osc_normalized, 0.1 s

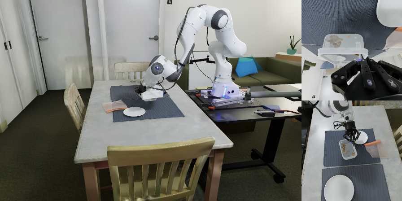R 604 40 93, 16 -73 -66, 98 20 1, 4. Camera 773 1349 574, -16 -91 -37, -98 17 0

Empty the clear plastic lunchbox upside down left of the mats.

[0.000, 0.000, 0.003, 0.000, 0.000, 0.000, 1.00]
